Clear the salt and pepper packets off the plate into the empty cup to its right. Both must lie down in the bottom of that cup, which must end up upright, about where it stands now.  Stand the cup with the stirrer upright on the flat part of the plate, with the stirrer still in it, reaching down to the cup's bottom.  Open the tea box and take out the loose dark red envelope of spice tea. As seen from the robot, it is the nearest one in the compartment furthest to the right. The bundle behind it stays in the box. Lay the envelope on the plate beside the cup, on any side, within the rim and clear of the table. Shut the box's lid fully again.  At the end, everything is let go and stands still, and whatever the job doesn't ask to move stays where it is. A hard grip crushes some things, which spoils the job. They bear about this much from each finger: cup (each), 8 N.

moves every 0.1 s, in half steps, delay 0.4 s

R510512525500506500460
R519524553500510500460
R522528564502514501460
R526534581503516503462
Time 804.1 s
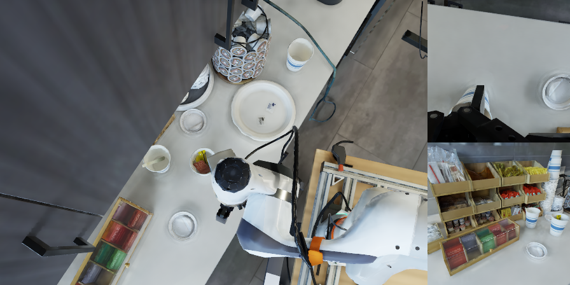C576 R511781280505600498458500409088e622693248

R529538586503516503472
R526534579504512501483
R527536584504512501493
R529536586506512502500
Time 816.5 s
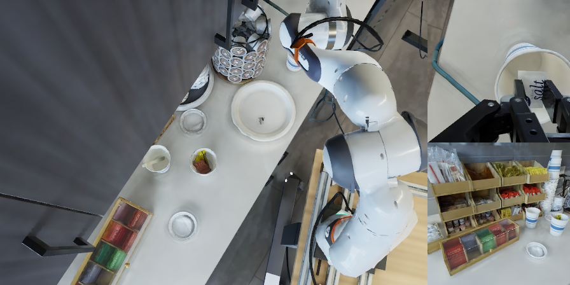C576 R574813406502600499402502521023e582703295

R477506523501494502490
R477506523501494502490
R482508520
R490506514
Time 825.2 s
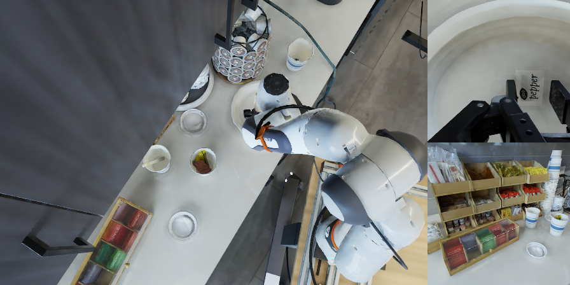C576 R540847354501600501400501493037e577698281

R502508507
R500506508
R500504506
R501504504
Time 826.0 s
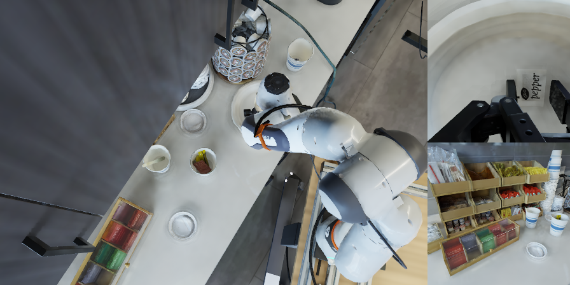C576 R540848355500600501400500493037e576699282

R502504499
R502504499
R502504499
R503504497
R503504497
R501502498
R500498500
R500498500498500499463
R500498500498500499463
R501500498498500499466
R502502494496498499475
R500502492496498499475
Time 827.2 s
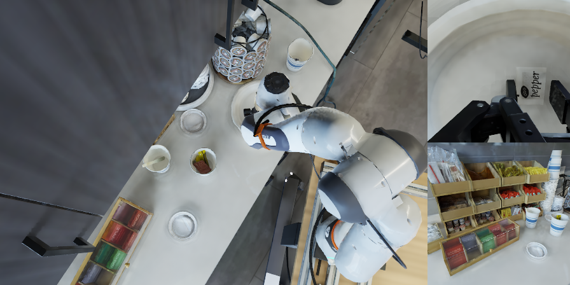C576 R540848356500600501400500493035e576699282

R500502492498500499475
R500502492
R500500492
R500500492
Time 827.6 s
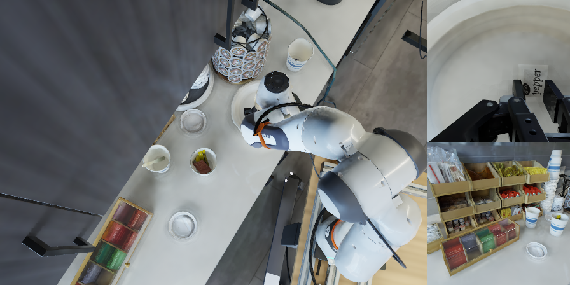C576 R540847356500600501400500493025e576699282

R500500492
R504464499498496499490
R509428506498490499490
R514392516500486500490
R517360529504482501490
R524346542505480503490
R530346549505478503490
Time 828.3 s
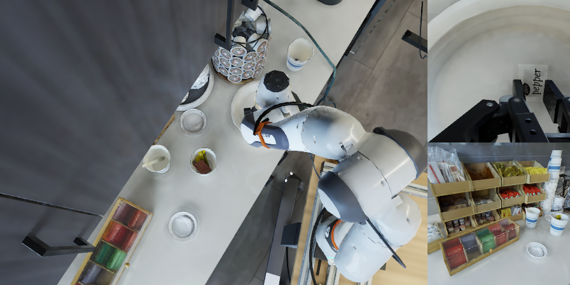C576 R540847356500600499400500492025e576699282

R543366565505476503490
R555384581506474502490
R561414591506476500490
R563434596507476498490
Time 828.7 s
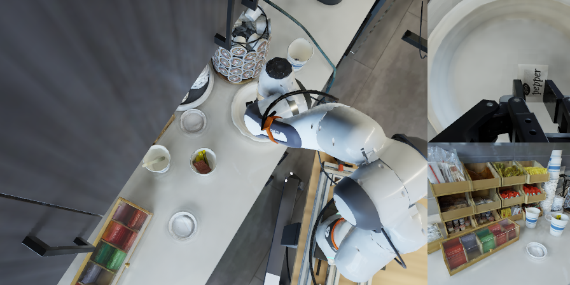C576 R541833358501600497401501484025e583695278

R552452584507480498490
R551466588505480497490
R550476592505480497490
R543480586504484499490
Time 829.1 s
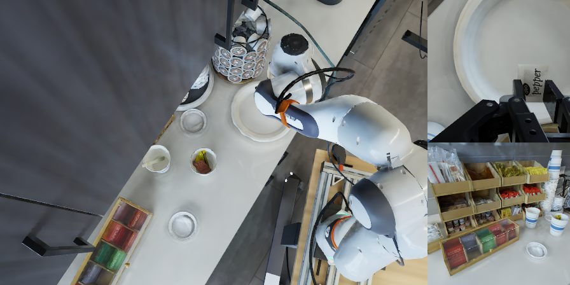C576 R547819368499600497404498473025e589693275

R544482592504484499490
R546482597504484499490
R542482590504486499490
R546482593504484499490
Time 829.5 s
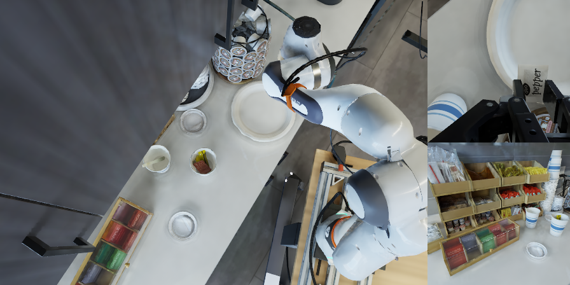C576 R555816378500600498407499463025e588695279

R544480592504484499490
R543480588504486501490
R531478570504490501490
R527478563504492499490
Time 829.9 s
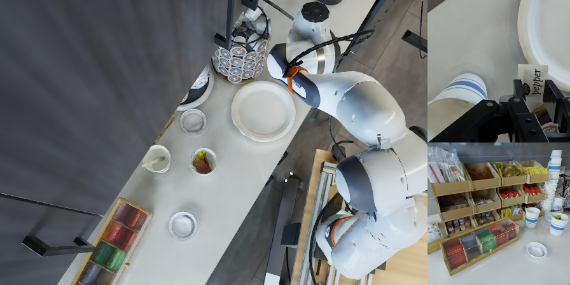C576 R562816390500600498411499455025e585698286

R522476556504492499490
R521476553506492500490
R522476551506494502490
R521476545506496502490
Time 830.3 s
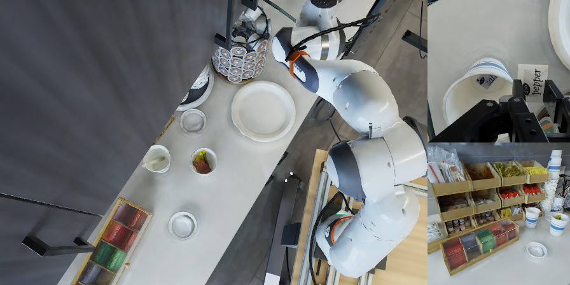C576 R567817398500600498414499449025e582701292

R518474542504496501490
R516474540504496499490
R514474539504496499490
R514474539506496500490
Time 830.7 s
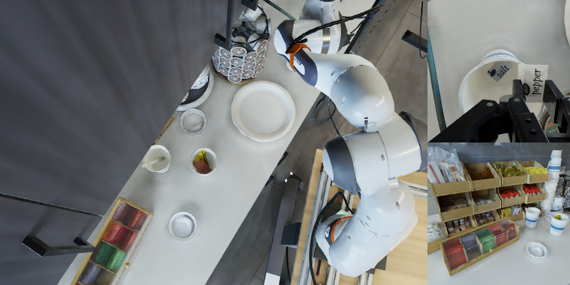C576 R569817403500600498416499446025e581703295

R512474534506498502490
R509474527
R508474523
R507474520
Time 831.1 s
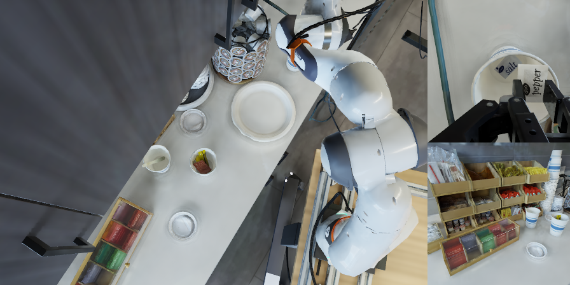C576 R571817405501600498417499444025e581705297

R505474520
R505472520
R504476516
R504484509
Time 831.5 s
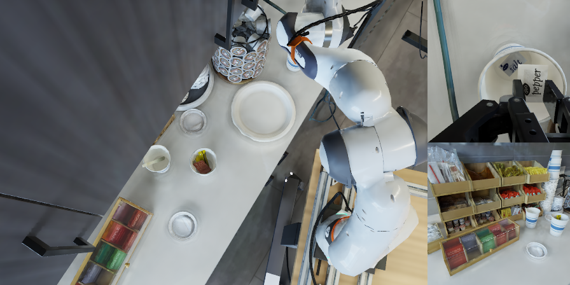C576 R571817407501600498417499444025e581705298

R501490502
R501496498
R499498496
R499498496
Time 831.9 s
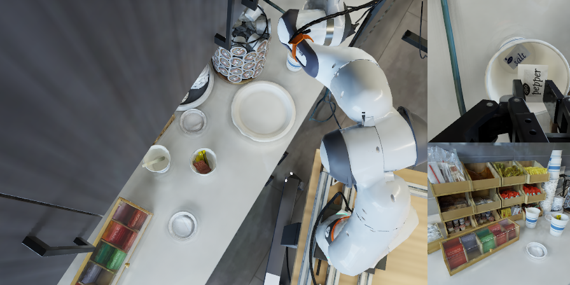C576 R572814409500600500417500444025e581705298

R499498496
R499498496
R499498496
R499498496
R499498496
R501500496
R501500496
R501502496
R501502496
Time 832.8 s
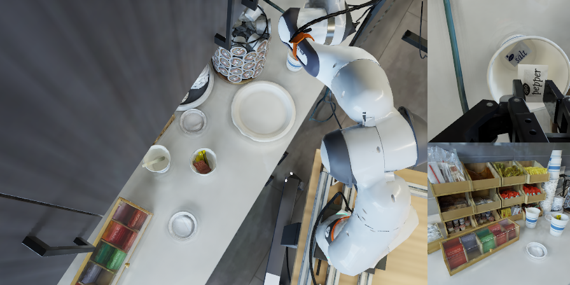C576 R572814410500600500417500444025e581705298

hold
hold
hold
hold
hold
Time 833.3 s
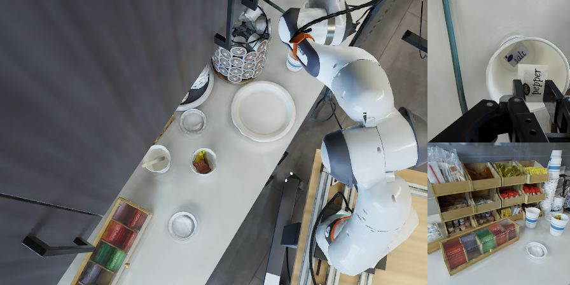C576 R572814409500600500417500444025e581705297

R500524500
R498542499
R498544501
R500550506
R501550513
R500548516
